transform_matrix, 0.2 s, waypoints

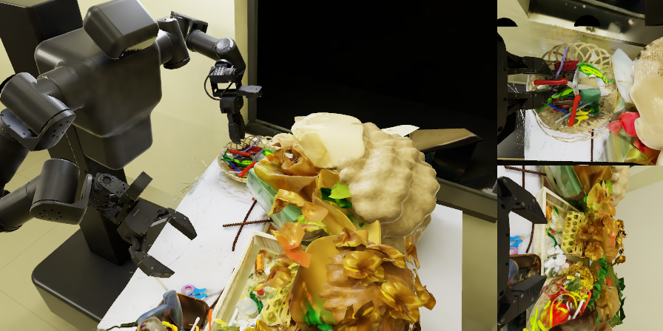R 376 -234 196, 81 13 -57, 16 -99 1, 108. L 169 352 109, 17 2 -99, 13 -99 1, 29. Camera 760 -646 919, -38 68 -63, 88 48 0
right matrix: 0.563 0.161 0.811 0.376 0.097 -0.987 0.129 -0.234 0.821 0.006 -0.571 0.196; gripper: 0.108
left matrix: 0.977 0.130 0.170 0.169 0.128 -0.992 0.017 0.352 0.171 0.005 -0.985 0.109; gripper: 0.029

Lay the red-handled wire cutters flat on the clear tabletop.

left matrix: 0.980 0.148 0.132 0.162 0.146 -0.989 0.018 0.350 0.133 0.002 -0.991 0.106
